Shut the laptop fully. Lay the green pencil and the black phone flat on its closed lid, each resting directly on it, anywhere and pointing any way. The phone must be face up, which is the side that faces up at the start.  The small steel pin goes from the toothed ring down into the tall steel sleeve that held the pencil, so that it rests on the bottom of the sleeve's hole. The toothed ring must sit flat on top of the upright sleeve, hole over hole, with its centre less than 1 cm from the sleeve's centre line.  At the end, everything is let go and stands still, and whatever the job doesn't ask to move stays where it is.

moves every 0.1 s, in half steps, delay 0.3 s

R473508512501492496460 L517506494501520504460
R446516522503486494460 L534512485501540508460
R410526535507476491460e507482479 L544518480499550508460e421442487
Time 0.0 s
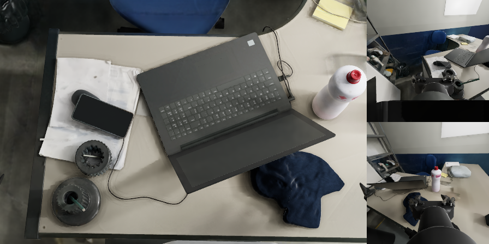C574 R609773294470556577594506533090e572751173 L386770301532558575592501461089e410747177

R391532544509472489460e517476475 L546520479499554508476e410430488
R378540539506466487460 L545526476499556510488
R377538542506466487463 L547526475499554510500
R388524550507470489478e536498515 L547522475499554510500e422438521
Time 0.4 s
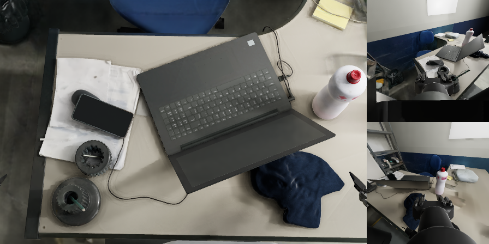C574 R598777300465555576590499543043e572750172 L393771299548559565577507437045e402741177

R393512557507474491493e546502526 L547518477501556510500e413424528
R424486561505482493500 L545524474499556510500
R449462566504492497500 L547524473497554510500
R464448588507496495500 L548520479499554510500e429434558
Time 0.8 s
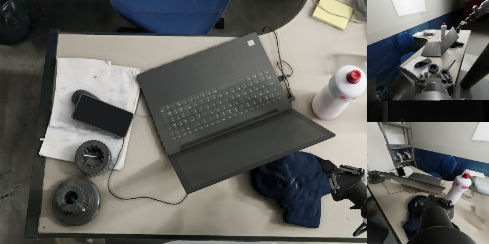C574 R576784309455556570579489560000e577749173 L403775295565563543545513412037e386730181

R458446603511496494500 L546518479502556512500e425418567
R450448620515496494500 L545522474500556512500
R449460624513496494500 L547522473499556510500
R447480627513494494500 L545518477499554510500e445412597
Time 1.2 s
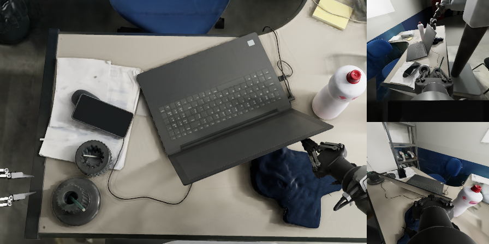C574 R566780322453556568576486564000e584753185 L412778291571568516507516402037e372718192

R449494626513494492500 L542516480501550510500e449390608
R449516624513496492500e475530607 L524510481499528506500
R450530620513498494500e459528599 L508506483496508501500
R451550614510500497500 L503504492e497484506
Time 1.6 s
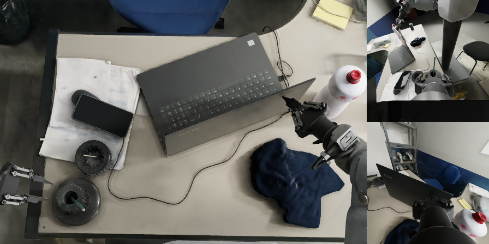C574 R557774346454553572573477564000e587759205 L421782287567574490468516407037e361704207

R452564606508500497500 L501502496e495482511
R458582593502502498500
R461596584498504498500
R465610569494506499500e442510559
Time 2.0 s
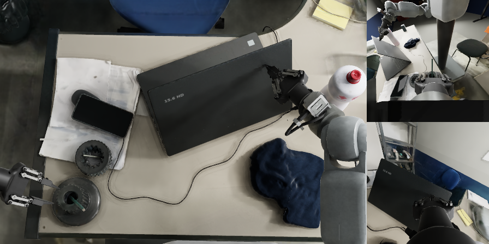C574 R549781369456549576571467562000e582764223 L423783285565574484461515409037e358696215

R470618557492506501500e439508553
R475612538492506503500
R481604523490506501500 Le497484508
R487584510492506501500 Le497484510
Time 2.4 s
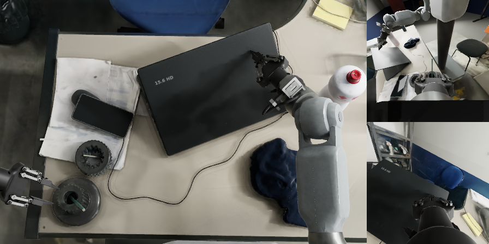C574 R543802387461550577572466560000e572766236 L423783285565574484461515409037e357695215

R491568505494504501500
R492538501
R494516501
R496502503
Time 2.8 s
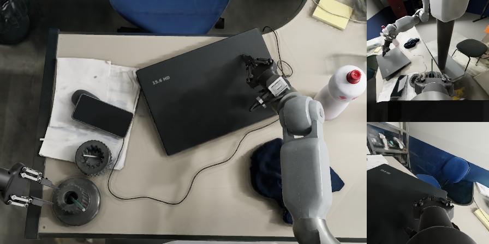C574 R541818390463553576575468558000e567766241 L423783285565574484461515409037e357693216

hold
hold
hold
hold
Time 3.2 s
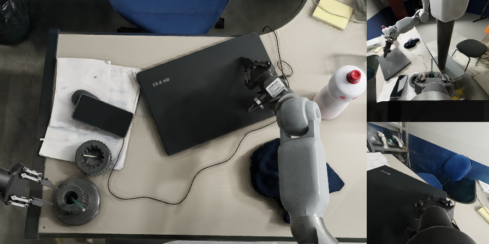C574 R541821390463554576575469558000e566766242 L423783285565574484461515409037e357693216

hold
R498506498
R500510498
R500510498
R500512498
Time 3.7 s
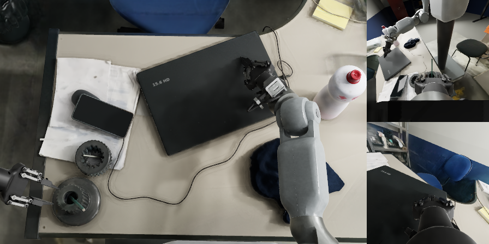C574 R541821390463554576575469558000e566766242 L423783285565574484461515409037e357693216

R500512500
R500510500
R500512498
R501516496
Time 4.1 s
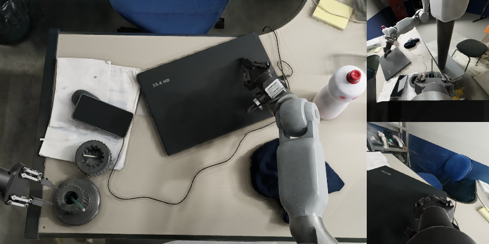C574 R540823390463554576575469558000e565766242 L423783285565574484461515409037e357693216

R501516496
R501520494
R501524494
R500500500500500500500
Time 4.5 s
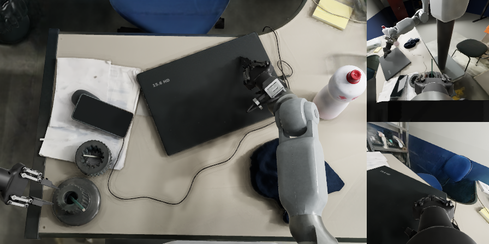C574 R540823391463553576575468558000e565766243 L423783285565574484461515409037e357693216

R500500500
hold
R500504498
R500504498
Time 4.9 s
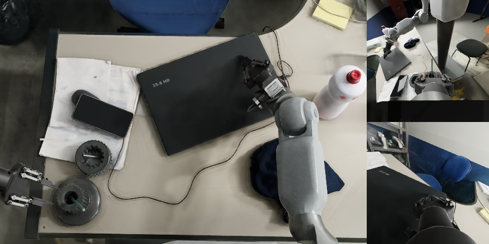C574 R540823392463552577575468558000e565766243 L423783285565574484461515409037e357693216

R509482493500500502540 L516520496
R518460487502498502540 L531540492
R536428485505498503540 L541556478
R548406485506500503540 L545558476498504500500
R555392486508500503540 L535548475496506503500
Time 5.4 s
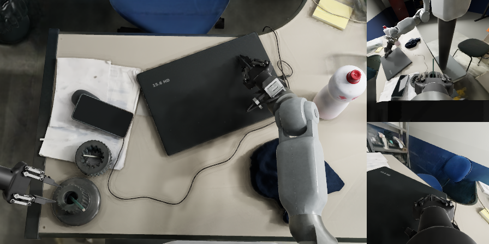C574 R540821391462552576575469559016e566766243 L425785286565574485462516409037e357690219

R552392483508498503538 L525538476496504503500
R554394482508498503523 L512520484
R552396485508498501511 L502508488
R545414488506500501500 L499502494
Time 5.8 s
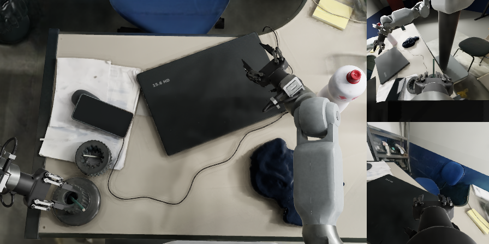C574 R547804387459549577575470559072e571766238 L433795284565574485460516410037e356680234

R535428489 L499502496
R519462493 L499502496
R510482499 L499502496
R504494499
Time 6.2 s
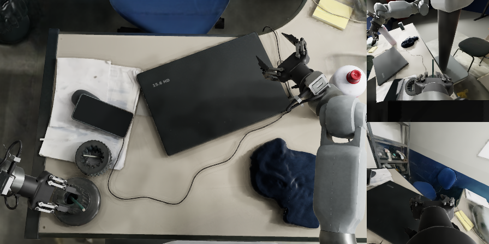C574 R555787384458545579575469558088e577764235 L434796283565574484460515410037e357678238

R502496500
R502496500
R502496500
hold
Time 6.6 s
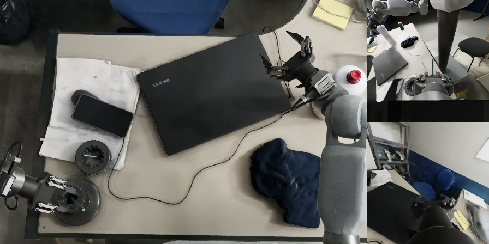C574 R557784384458545579575469558088e579764235 L434796282565574484460515410037e357678238

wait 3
L500500500500500500463
L500500500500500500463
L500500500500500500475
L500500500500500500495
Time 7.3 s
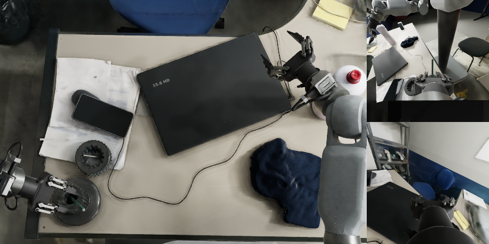C574 R557783384458545579575468558088e579764235 L434796282565574484460515410026e357678238

L500500500500500500495
L500500500500500500495
L511474492
L524450483
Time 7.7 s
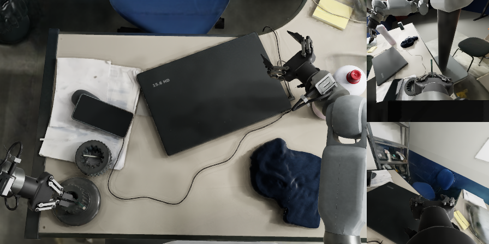C574 R557783384458545579575468558088e579764235 L434796282565574484460515410006e357680235

L544420480
L554404478
L569424515515506504495
L575454546522510515495
L575498572528518526495
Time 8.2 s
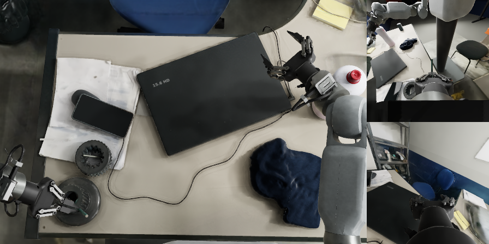C574 R557783384458545579575468558088e579764235 L438787277564575482460512409006e356689222

L573530589531520532495
L570550599532522538495e604372764
L580548596529524534495
L577546600531520532495
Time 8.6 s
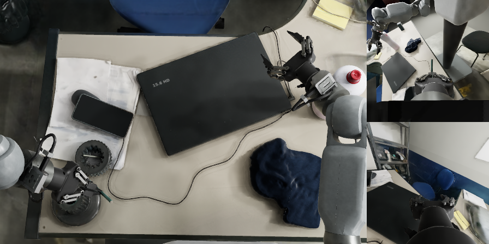C574 R557783384458545579575468558088e579764235 L453781292550587495451523416006e362673246

L576544609533520532495
L578544608532518530495
L578544612532518530495e650528608
L576544612533518532495
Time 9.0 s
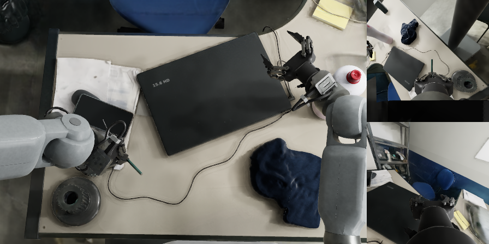C574 R557783384458545579575468558088e579764235 L467790310529595507435526428006e384660284

L576542612533518532495
L566556600528514524495
L555568587521510519495
L531582562510504511495
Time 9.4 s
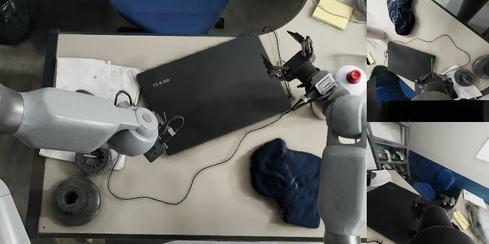C574 R557783384458545579575468558088e579764235 L481799332509596527421524444006e414665305

L521584546e523596507
L506568525e494584501
L505550507
L506522503
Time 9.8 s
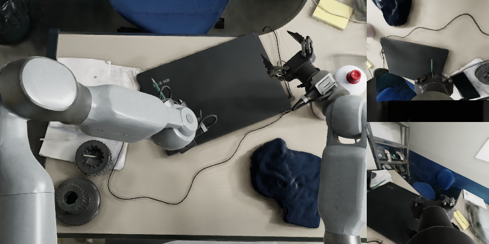C574 R557783384458545579575468558088e579764235 L492814348501592539414521453006e435678312

L505506505
L504500501
L506500501
L506500501
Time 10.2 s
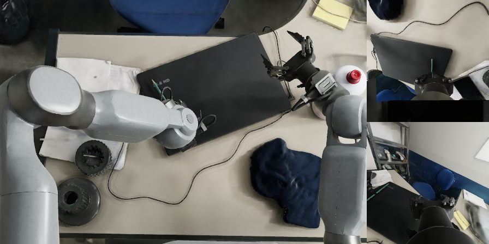C574 R557783384458545579575468558088e579764235 L491821348500592538415520451006e435686312

L504500501
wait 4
L502500500500500500514
L502500500500500500510
L500500500500500500507
hold
